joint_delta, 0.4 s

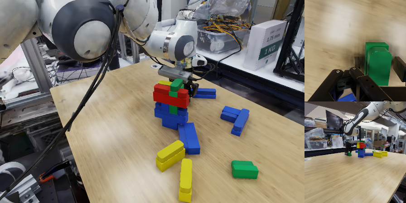R joints -4 57 22 -71 -21 125 5, 734 145 17, -2 1 -100, -27 96 2, 57. Camera 233 -405 494, 43 71 -55, 83 -55 -6

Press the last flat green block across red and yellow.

R506497490495497508506499
